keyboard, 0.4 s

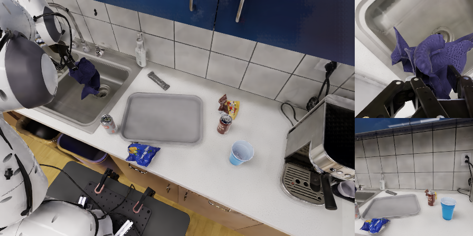R -466 619 675, -3 99 15, -47 -15 87, 39. Camera 1003, 0 84 54, 100 0 0

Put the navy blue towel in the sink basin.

> a10 f39 w28 q2 x39
